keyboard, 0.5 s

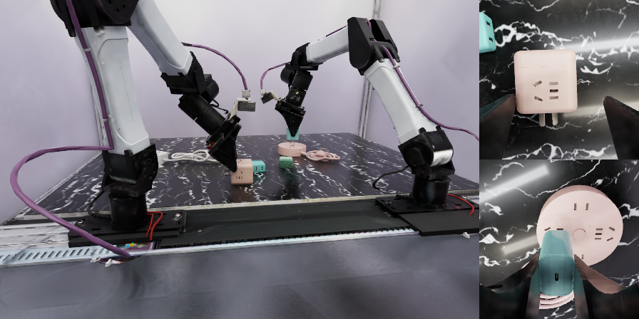R 185 195 959, -33 94 7, 24 1 97, 27. L -14 215 690, 73 69 2, 3 0 -100, 85. Camera 282, 0 30 95, 100 0 0

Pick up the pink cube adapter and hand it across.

R> f5 x27 L> d6 f14 w1
